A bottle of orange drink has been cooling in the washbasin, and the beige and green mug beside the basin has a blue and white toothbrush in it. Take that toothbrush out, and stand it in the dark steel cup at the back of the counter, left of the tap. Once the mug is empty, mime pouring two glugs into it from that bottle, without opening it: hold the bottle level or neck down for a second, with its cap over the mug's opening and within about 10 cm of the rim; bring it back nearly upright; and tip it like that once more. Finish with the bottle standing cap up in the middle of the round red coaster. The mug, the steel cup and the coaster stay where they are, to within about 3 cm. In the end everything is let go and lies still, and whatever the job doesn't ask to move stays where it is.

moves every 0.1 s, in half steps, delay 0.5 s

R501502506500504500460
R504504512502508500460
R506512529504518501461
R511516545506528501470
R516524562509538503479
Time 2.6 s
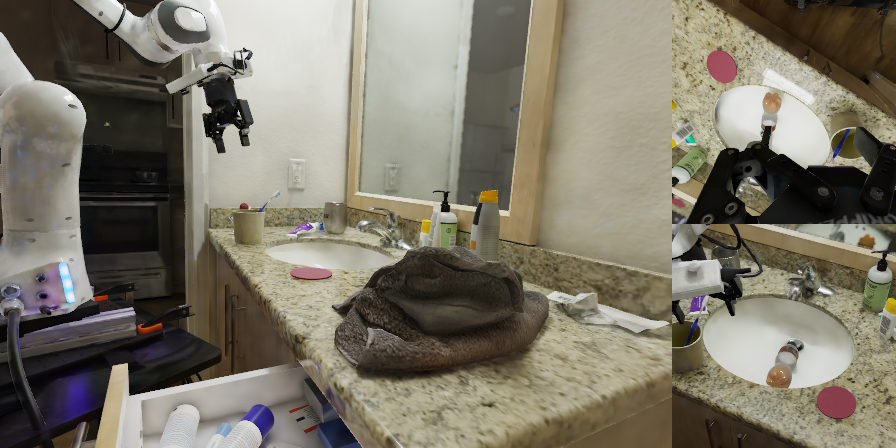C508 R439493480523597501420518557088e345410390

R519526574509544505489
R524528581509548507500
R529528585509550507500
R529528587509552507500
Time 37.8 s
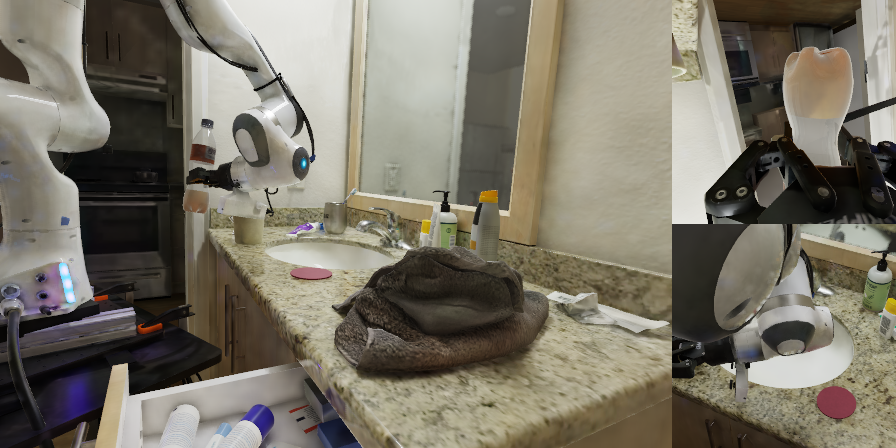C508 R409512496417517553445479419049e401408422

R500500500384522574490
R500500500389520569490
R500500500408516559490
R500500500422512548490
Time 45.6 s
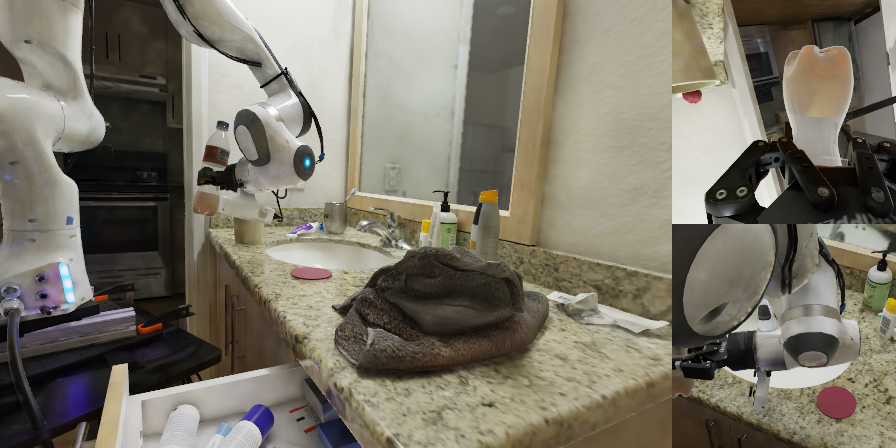C508 R420512490425518564434477429049e400408421

R563512462504522489490
R567514460505524491490
R571518459504526489490
R580520453506530489490
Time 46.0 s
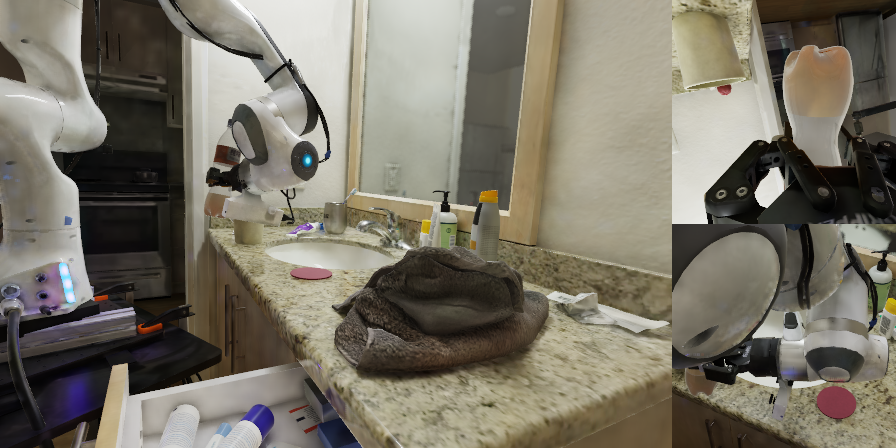C508 R429512484435518574424480438049e400408418

R563518462505522491490
R566520458505524491490
R572522457505526491490
R584526451505528491490
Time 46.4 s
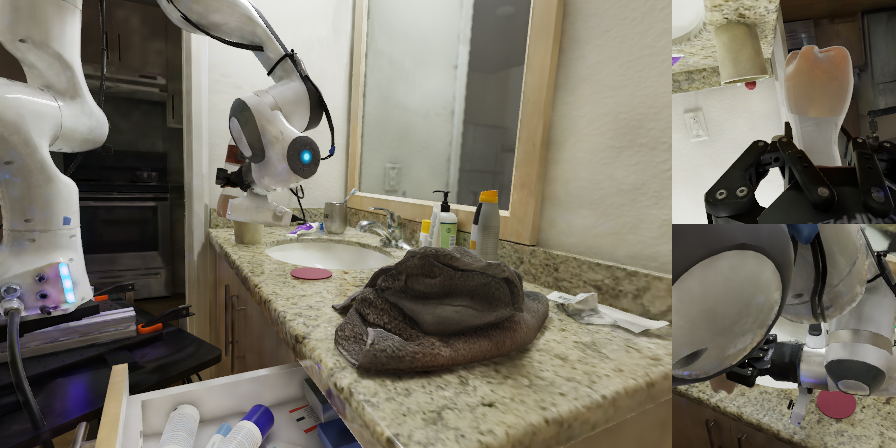C508 R439512478445520581416483448049e400408416

R565526460505522493490
R568526457505522491490
R574528456505524491490
R586530451505528491490
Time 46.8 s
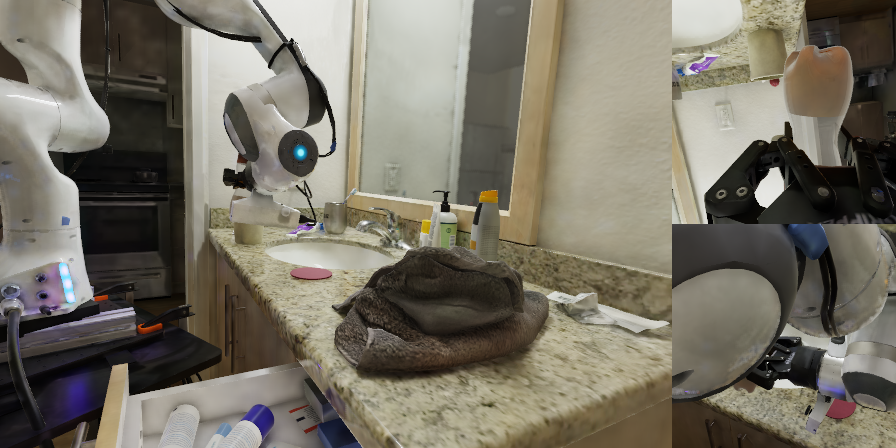C508 R449512472458520588410486460049e400408413

R565528460505522491490
R568530455505524491490
R572534455503526491490
R581536449503530491490
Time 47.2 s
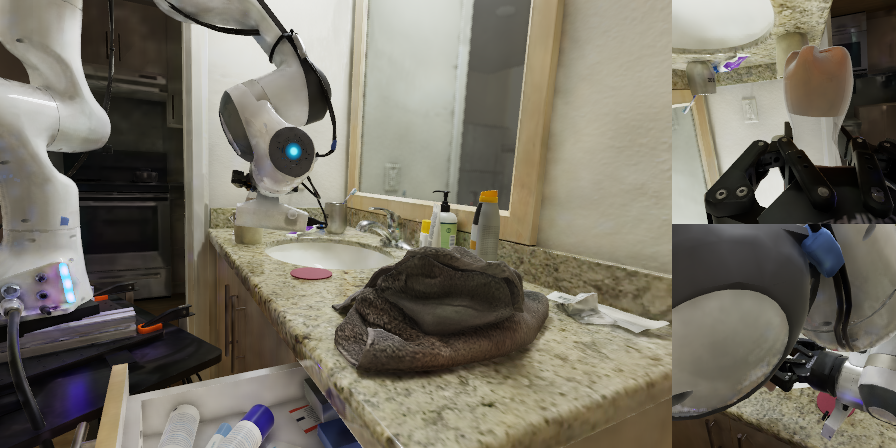C508 R459513466470520593405489472049e401409411

R585546445503532491490
R584556443503534491490
R577562448503532491490
R566574456503528491490
